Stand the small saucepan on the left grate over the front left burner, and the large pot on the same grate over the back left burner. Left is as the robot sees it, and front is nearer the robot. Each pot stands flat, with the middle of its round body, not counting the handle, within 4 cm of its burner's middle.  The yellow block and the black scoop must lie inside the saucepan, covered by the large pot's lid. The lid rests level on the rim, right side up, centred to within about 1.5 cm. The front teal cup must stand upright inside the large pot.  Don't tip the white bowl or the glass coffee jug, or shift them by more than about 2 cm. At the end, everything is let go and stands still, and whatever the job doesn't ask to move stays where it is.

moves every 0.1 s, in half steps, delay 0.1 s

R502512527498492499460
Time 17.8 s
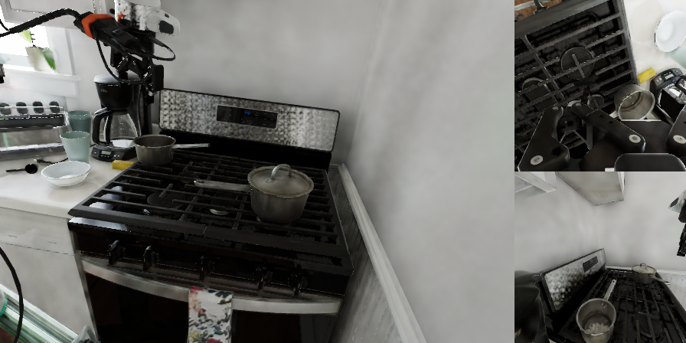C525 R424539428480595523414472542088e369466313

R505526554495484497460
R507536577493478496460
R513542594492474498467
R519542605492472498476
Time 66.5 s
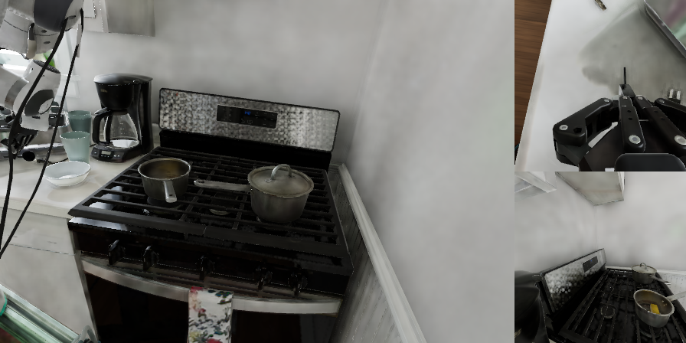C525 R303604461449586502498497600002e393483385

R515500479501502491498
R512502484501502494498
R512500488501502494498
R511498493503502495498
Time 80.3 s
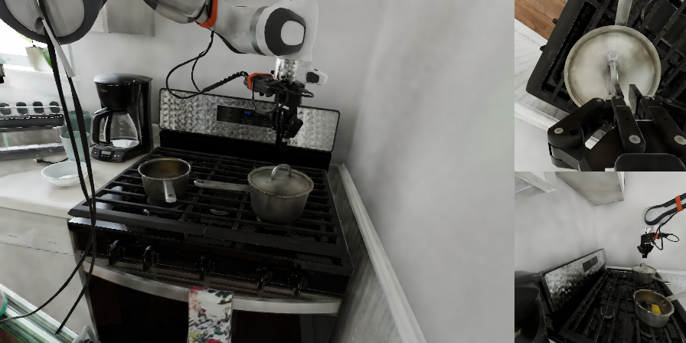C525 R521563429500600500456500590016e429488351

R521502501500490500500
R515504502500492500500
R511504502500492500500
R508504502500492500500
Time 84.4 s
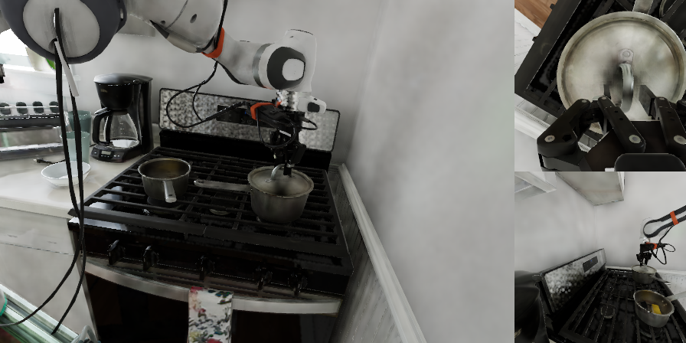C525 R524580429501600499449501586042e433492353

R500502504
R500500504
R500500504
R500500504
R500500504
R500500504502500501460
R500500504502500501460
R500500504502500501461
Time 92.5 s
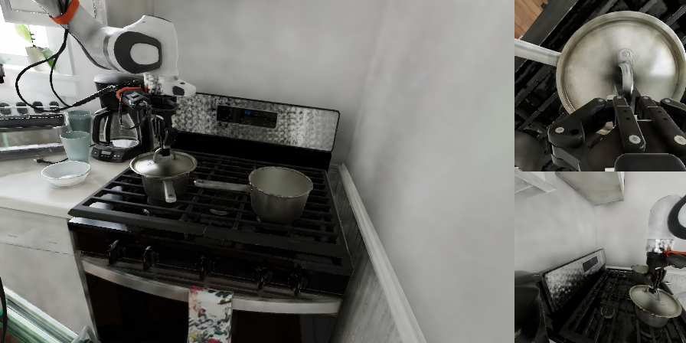C525 R437581440499600501436499577013e375464350

R496516502
R496516502
R502512501
R505506499
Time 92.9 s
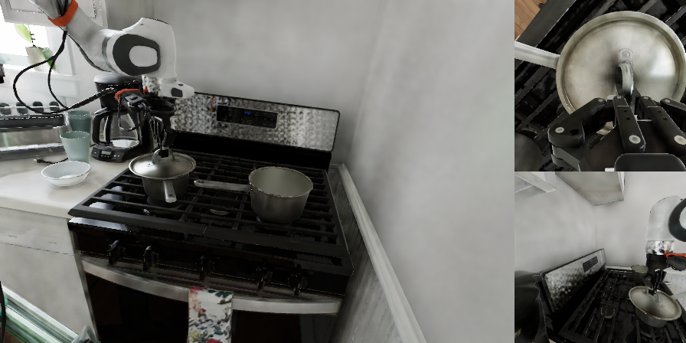C525 R435582441500600501435499576013e375465351

R508502498
R505500499
hold
hold
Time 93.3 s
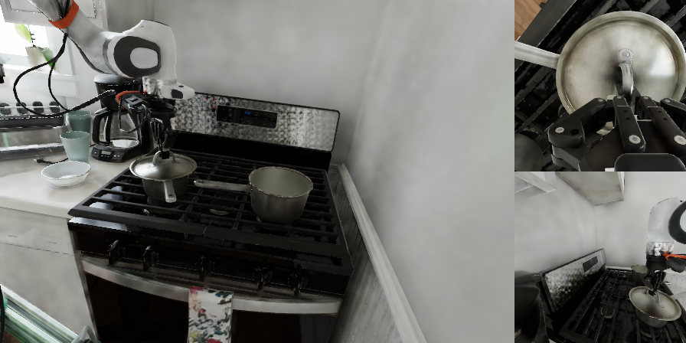C525 R436583440500600500436500577013e376465351

hold
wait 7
R500498500500498500529
R500498500500498500529
R500498500500498500529
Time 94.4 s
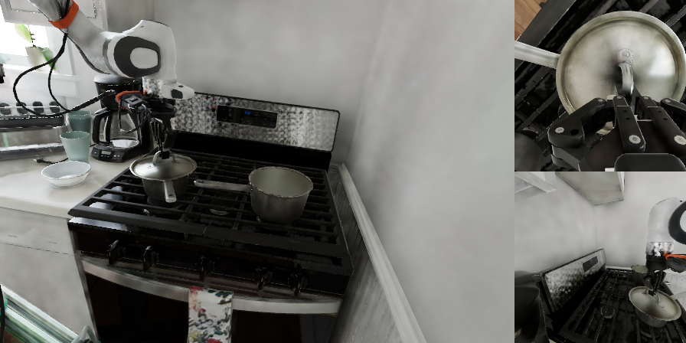C525 R436583441501600500436500576017e376465351

R499500497499500502520
R499502495499500502511
R499504495
R499504495
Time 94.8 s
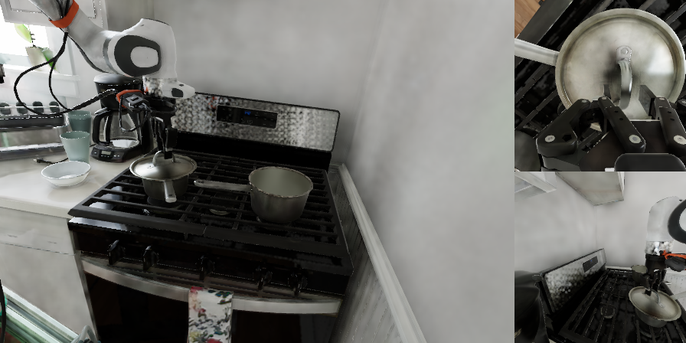C525 R436582441501600501436500576042e376465351

R499504495
R499504495
R499504495
R499502497
R499502497
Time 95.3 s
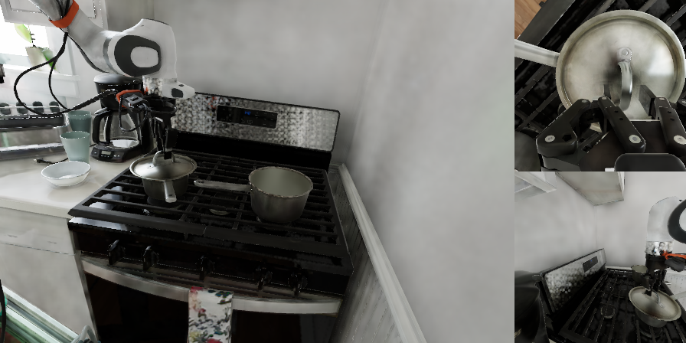C525 R436583441501600500436500576042e376465351

hold
R510464499499492497500
R520426498498488496500
R549424497498480492500
R572434497497474489500
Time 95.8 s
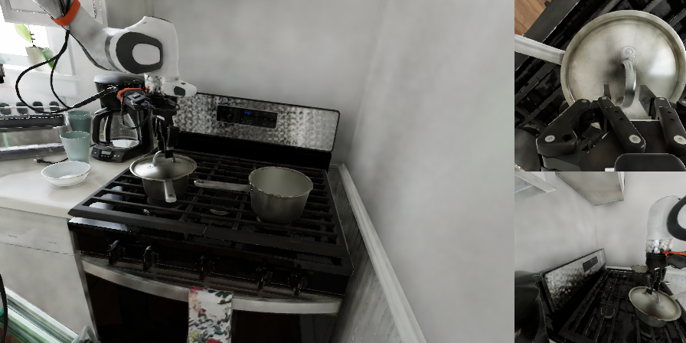C525 R438580440501600499433501574042e376465351

R587456494497470486500
R571476494495476490500
R576490497495476492500
R583498501495474492500
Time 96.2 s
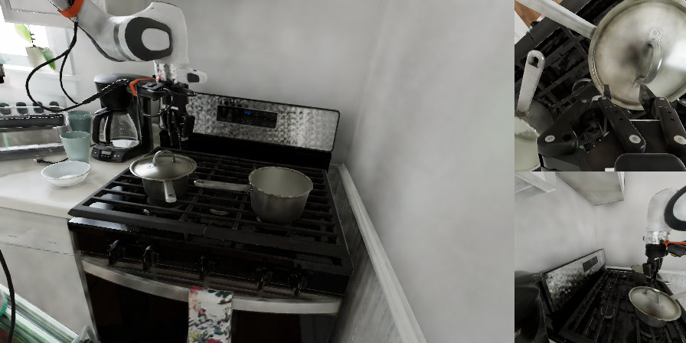C525 R449573438507600498425506566042e377465350

R597502502495472490500
R583502506497476493500
R585506509498476492500
R591506513499472490500
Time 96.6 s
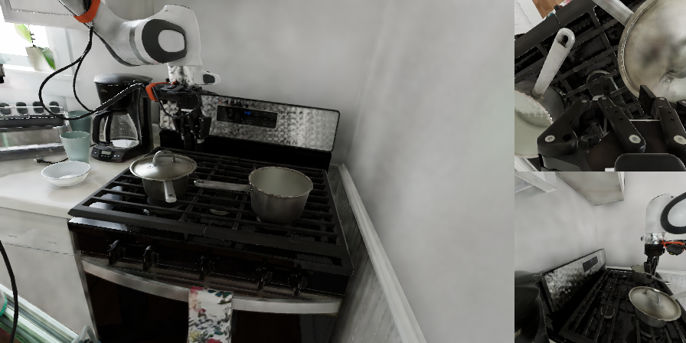C525 R462574435511599495418512556042e385465351

R599506513497470489500
R584506516499474490500
R587506515499474490500
R591506515499474490500
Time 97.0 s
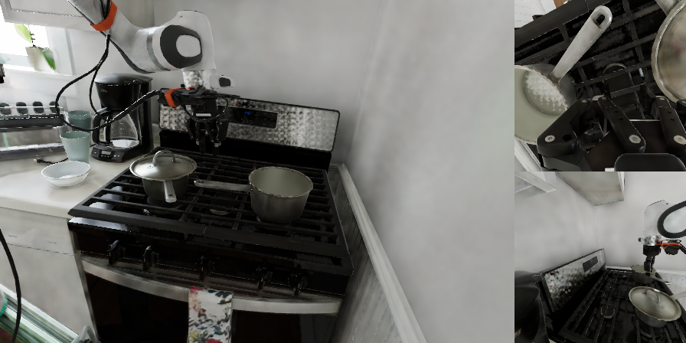C525 R472575434516599494413517546042e391467352

R598504515497472489500
R587502515499476490500
R579504517500478493500
R569504518500480493500
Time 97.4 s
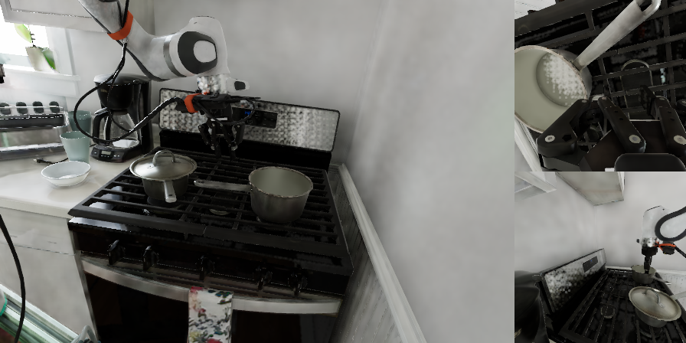C525 R484577433521598493409522535042e399469352

R561502518500480493500
R554500519500482493500
R547500519500484493500
R540498519502486492500
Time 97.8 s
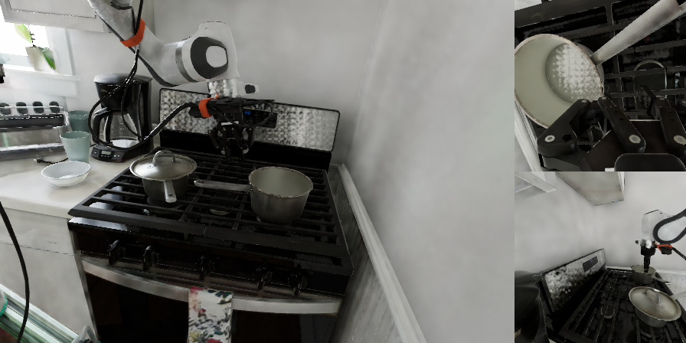C525 R492578432523597492407525527042e404471353

R534496521502488492500
R533496520503490495500
R531494519501490494500
R533494520501490494500
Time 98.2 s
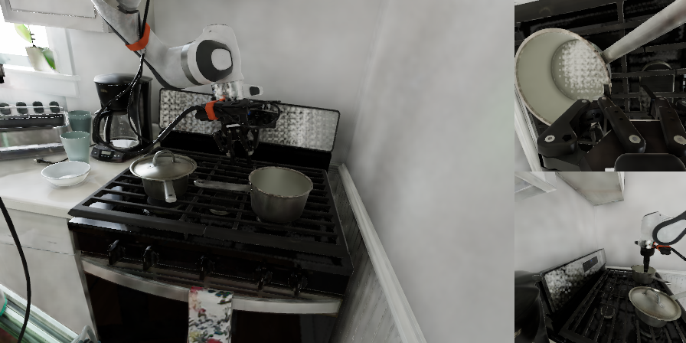C525 R496579432525597492406526523042e406472353

R526494518503492495500
R520494521503492495500
R515494521503494495500
R513492522503494495500
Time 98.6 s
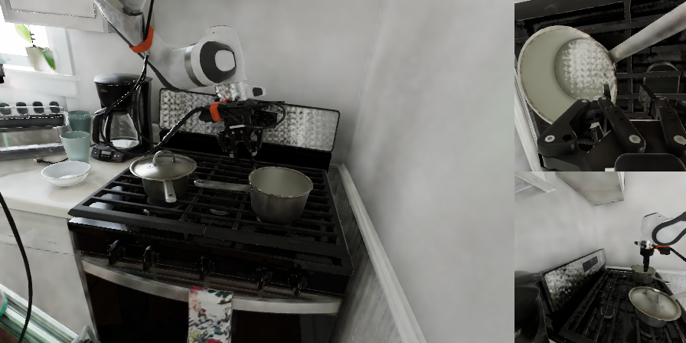C525 R498579432526596492406527522042e407473353

R511492521505496496500
R511492521505496496500
R508492519504496498500
R506496513
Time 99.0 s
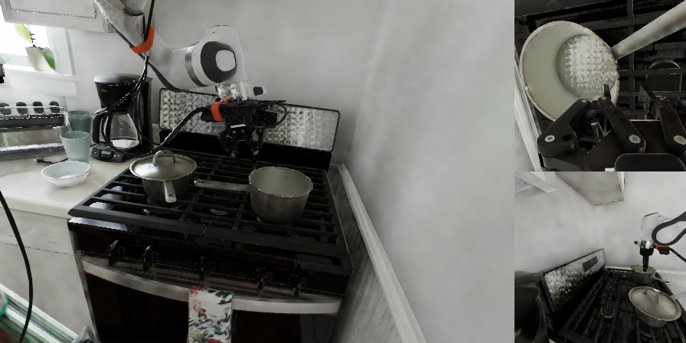C525 R499579433527596493406528521042e408473353

R502498508
R500500504
hold
hold
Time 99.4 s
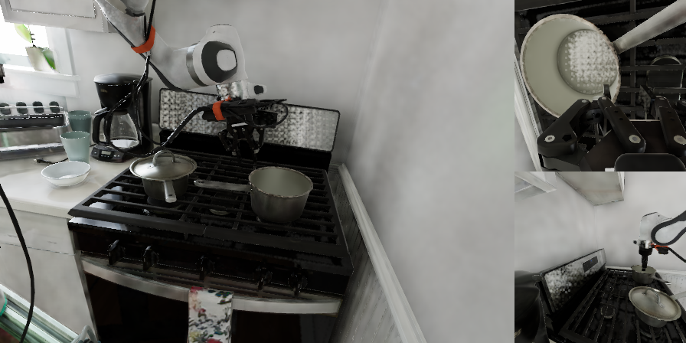C525 R499578435527596494406528520042e408473354

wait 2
R511526497
R518548497
R523562497
R522566499
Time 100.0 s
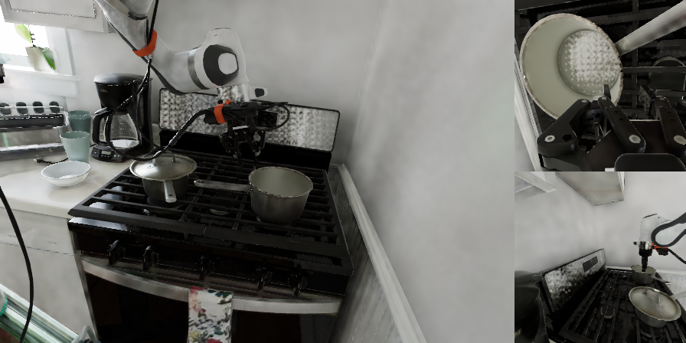C525 R501581434528596494406528519042e410474354

R515546502
R511534504
R509524505
R507520504
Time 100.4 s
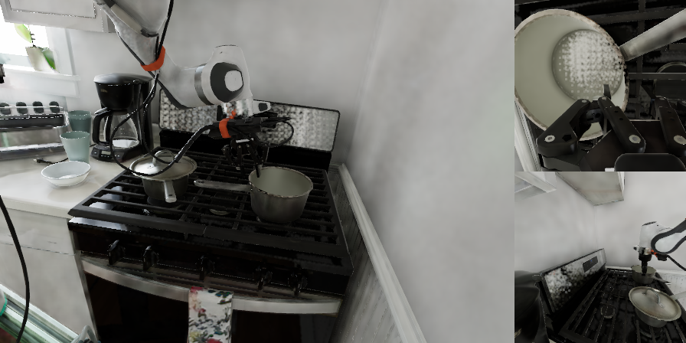C525 R503589434527596494405527518042e415477355

R506520501
R506520501
R506520501501506498500
R506518501501506498500
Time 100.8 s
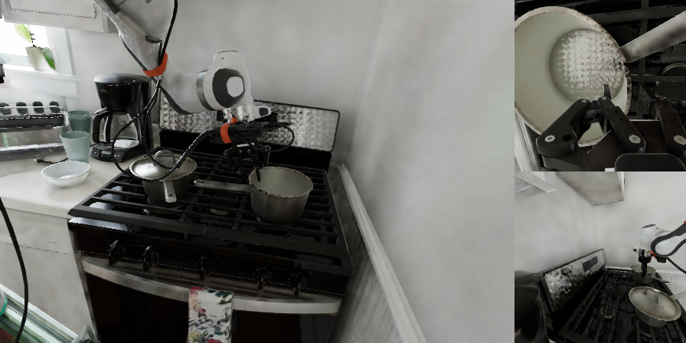C525 R504593433527596494405527517042e416479356

R505518503
R505512503
R502506504503506499500
R502500504503506499500
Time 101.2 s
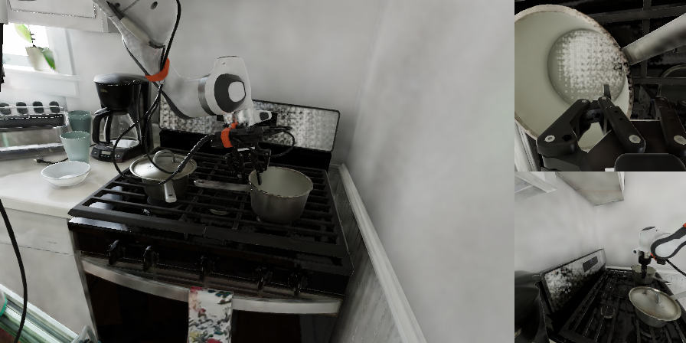C525 R505595433527596494405528517042e418480356

R502498504
R501498503
hold
hold
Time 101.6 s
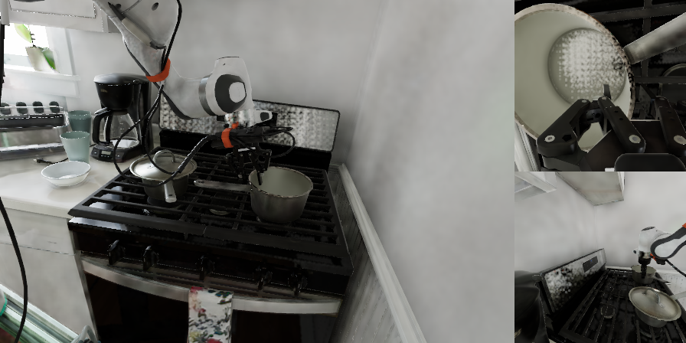C525 R505595434527596494406528518042e418480356

hold
hold
hold
hold
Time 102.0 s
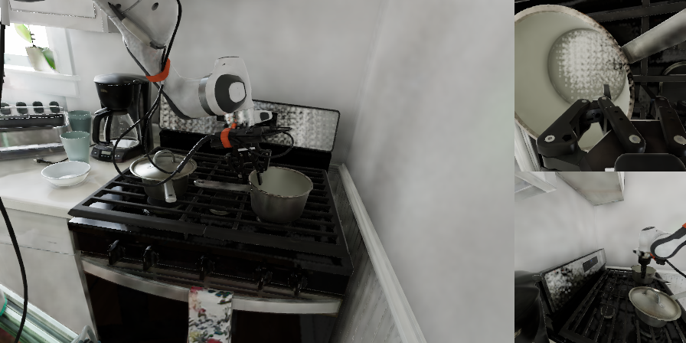C525 R505595434527596494406528520042e418480356

hold
R500500500498498499460
R500500500498498499460
R500500500500500500461
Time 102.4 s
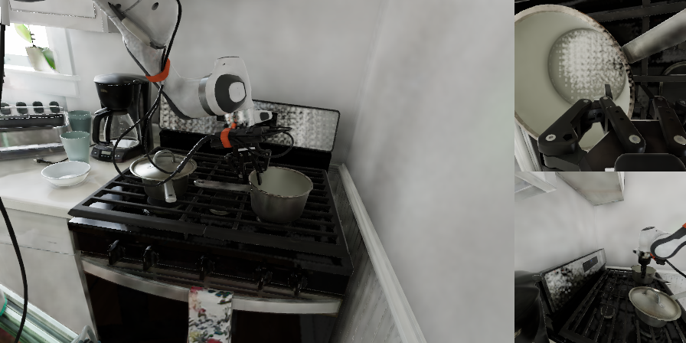C525 R505595434527596494406528520034e418480356

R500500500500500500470
R500500500500500500480
R501500498500500500489
R501498498500500500491
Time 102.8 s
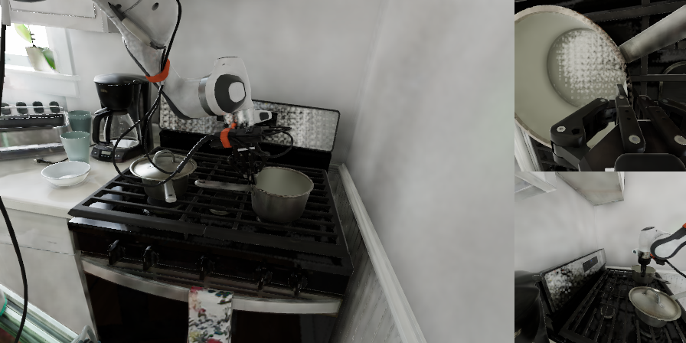C525 R505595434527596494406528520008e418480357

R501498498500500500491
R501498498500500500491
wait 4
R501480498
R501462498
R501436498
R499410497
R499412497
R498422496
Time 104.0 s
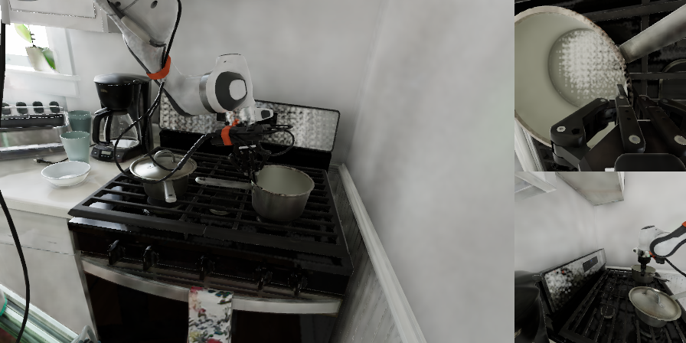C525 R505593434526596495406527521008e417480356

R495436497
R493450496
R493456496
R495460497
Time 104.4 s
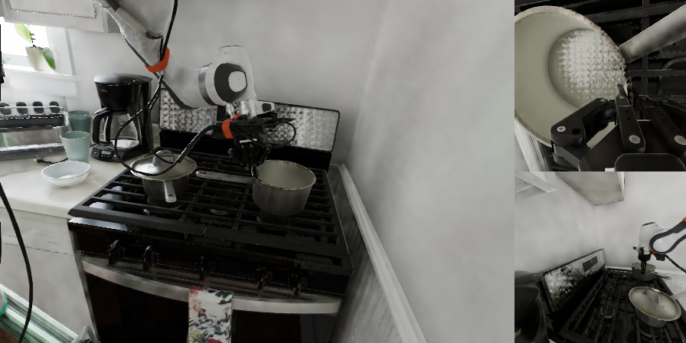C525 R505588434527596494406527521008e415478356

R498468496
R500482496
R500496496
R502506497
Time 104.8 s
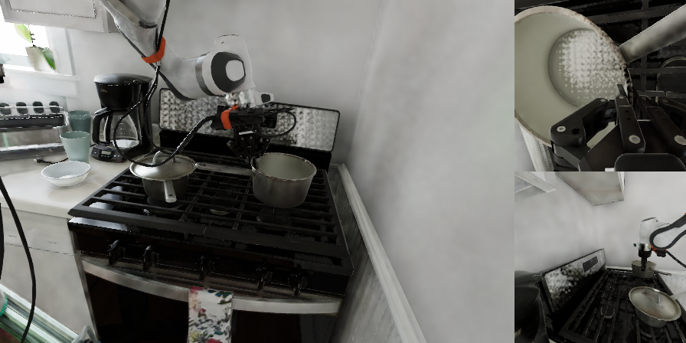C525 R505583434528596494406528520008e413476355

R499510497
R497510501
R498510503
R500506504
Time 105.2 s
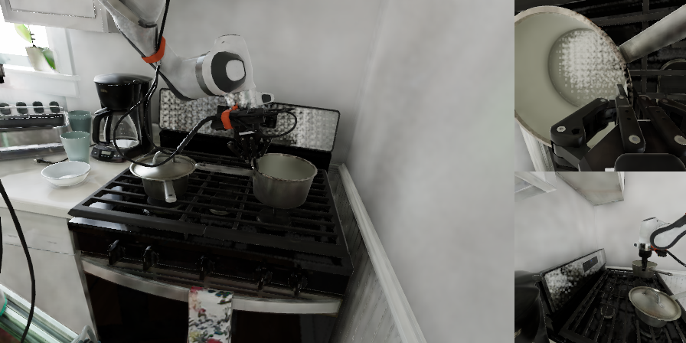C525 R505583433527596493406528520008e413476355

R501504505
R503502507
R503502507
R503502507
R482496526500496500491
R460490546500494500491
R453486551497492501491
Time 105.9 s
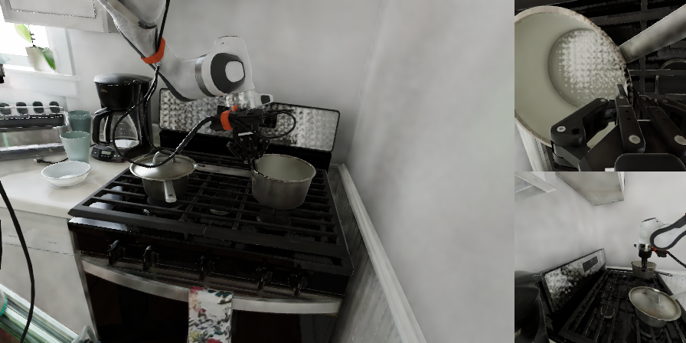C525 R504584434527596494406528519008e413476355

R441482560497492501491
R436478560495492501491
R433474560493494500491
R453474539493498500491
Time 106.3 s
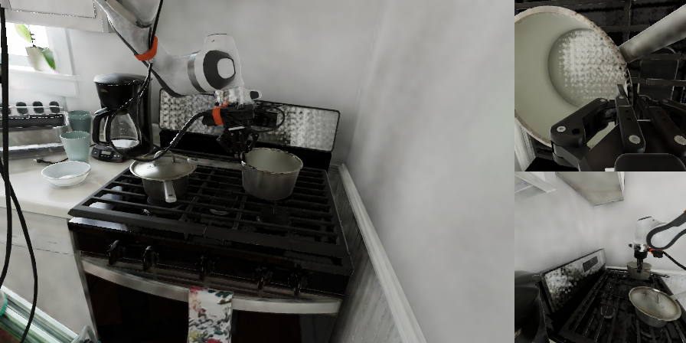C525 R494583445526596496404526512008e411476358

R452474541494498499491
R451474543494498499491
R442474549494496499491
R456476539494498499491
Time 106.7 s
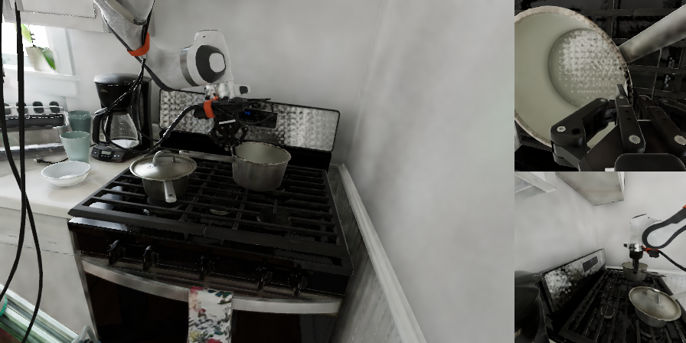C525 R487581452526597496404526508008e410476360

R451476543494498499491
R449478546496498500491
R442480554496496500491
R456484541
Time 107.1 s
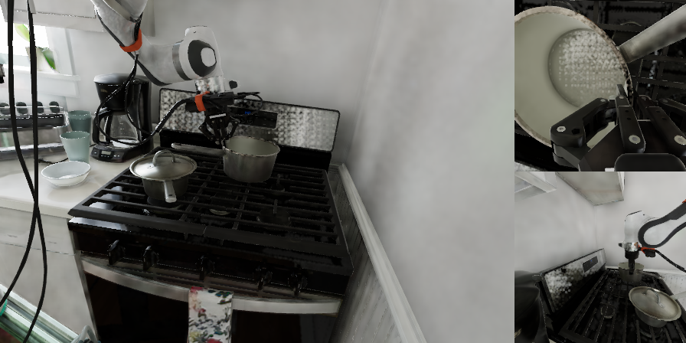C525 R478580459526597496403526503008e408476362

R452486546496498500491
R449490549496498500491
R442492558496498500491
R458494547
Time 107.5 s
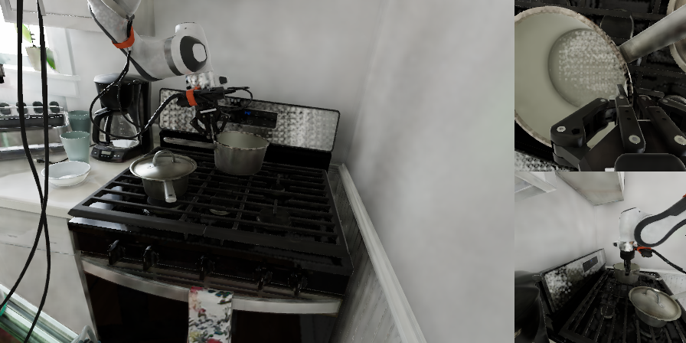C525 R470578466526597497403526499008e406476364

R452496548497498498491
R451500550497498498491
R442502554497496498491
R458500542
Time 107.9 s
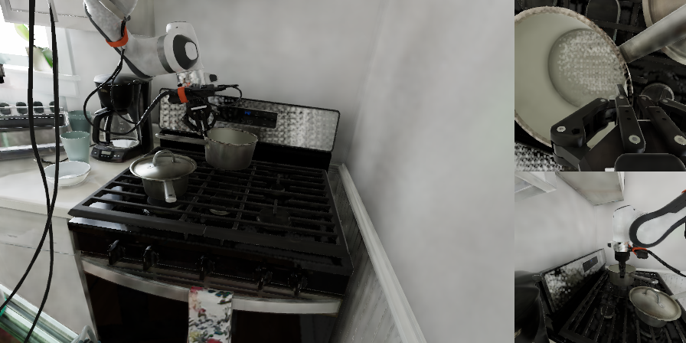C525 R461578474525597498403524495008e405477367

R452504541498498496491
R448506539499498495491
R439510543499498495491
R456508534498498492491
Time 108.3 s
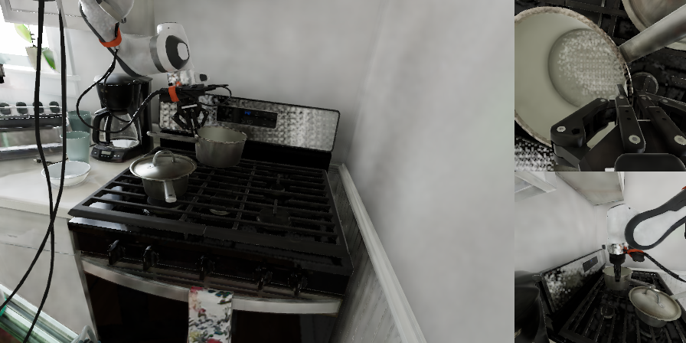C525 R451580480523597500403523492008e404478370

R450514533498498492491
R446518531501498491491
R436524532501498491491
R453518523501500491491
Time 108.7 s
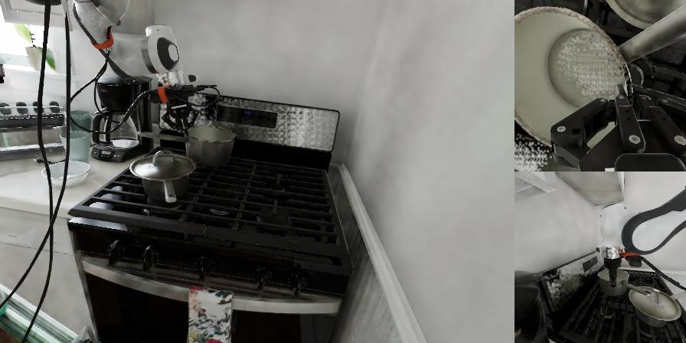C525 R441582484524597501403524489008e403478373

R445522521502500492491
R445524518502498492491
R443526517503498490491
R450524514501498491491
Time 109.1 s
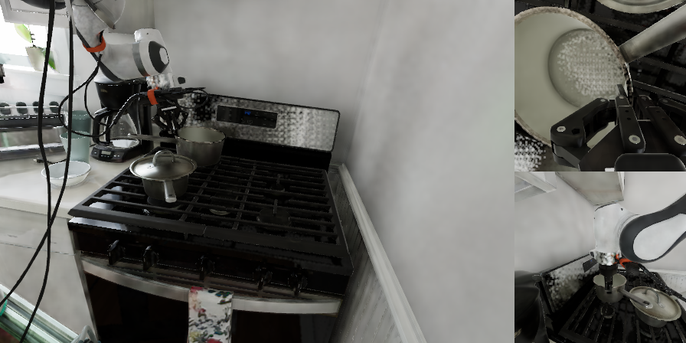C525 R432585488524597502404524488008e401479375

R458524512501500491491
R469524509501500491491
R479522508502500492491
R484522507502500492491
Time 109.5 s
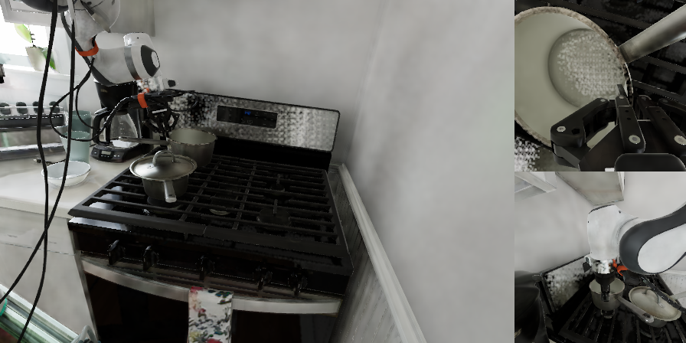C525 R423589490524597503404524486008e400480377

R491516504501502491491
R497516501501502491491
R503516499501502491491
R507518500501502491491
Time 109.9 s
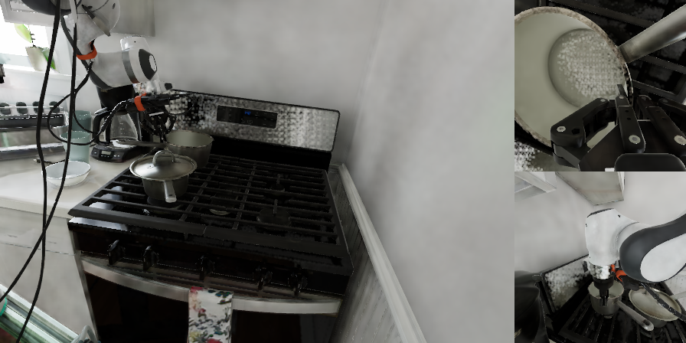C525 R421591491524597504404524486008e400481378

R508520498501502491491
R508522498501502491491
R508516498501502491491
R505510499501502491491
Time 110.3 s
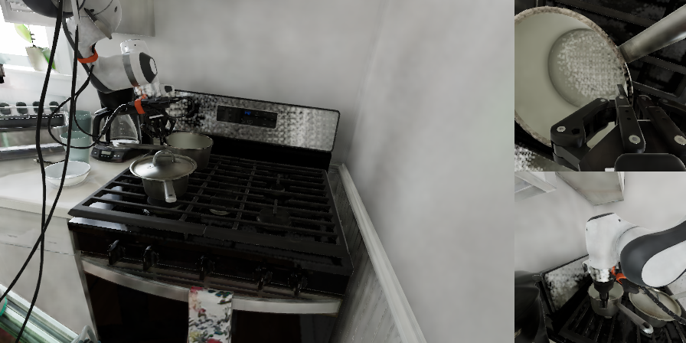C525 R421593491524597504404525486008e401481379

R507510497500502493491
R507510497500502493491
R507510497500502493491
R507510497500502493491
R504508498500502493491
